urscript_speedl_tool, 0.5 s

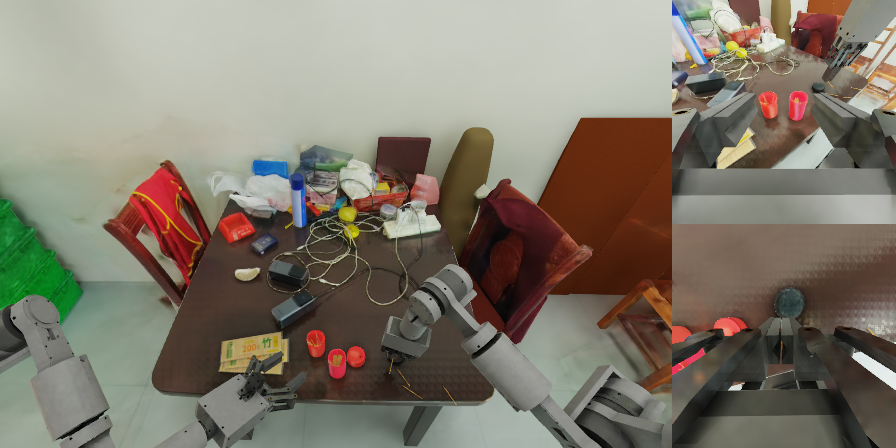R 150 823 384, -1 98 21, 94 8 -32, 1. L -107 728 309, 57 45 69, 77 0 -64, 60. Base. Camera 900, 0 68 73, 100 0 0

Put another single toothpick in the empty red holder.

speedl(in_tool([-0.008, -0.073, -0.045, 0.11, 0.21, -0.17]), a=5) # right
rq_move(252) # right
speedl(in_tool([0.000, 0.000, 0.000, 0.00, 0.00, 0.00]), a=5) # left
rq_move(43) # left
set_base([0.000, 0.000, 0.000])
